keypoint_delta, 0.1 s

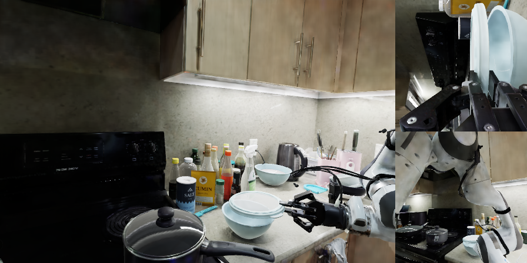R 300 305 617, -91 4 40, 3 100 -1, 16. Camera 432, 0 10 99, 100 -4 0

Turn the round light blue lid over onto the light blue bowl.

R500511500502509500499477500
